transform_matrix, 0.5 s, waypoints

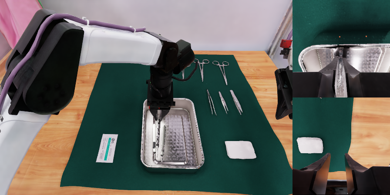R 254 -349 119, 36 1 -93, 2 -100 -1, 28. L 325 -36 19, 23 0 -97, -4 -100 -1, 9. Camera -69 -10 494, 71 2 -70, 2 -100 -1
right matrix: 0.934 0.015 0.358 0.254 0.011 -1.000 0.015 -0.349 0.358 -0.010 -0.934 0.119; gripper: 0.028
left matrix: 0.972 -0.043 0.230 0.325 -0.044 -0.999 -0.003 -0.036 0.230 -0.007 -0.973 0.019; gripper: 0.009

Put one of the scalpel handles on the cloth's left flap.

right matrix: 0.933 0.010 0.360 0.254 0.007 -1.000 0.008 -0.349 0.360 -0.005 -0.933 0.119
left matrix: 0.970 -0.037 0.240 0.325 -0.037 -0.999 -0.005 -0.035 0.240 -0.004 -0.971 0.092; gripper: 0.000
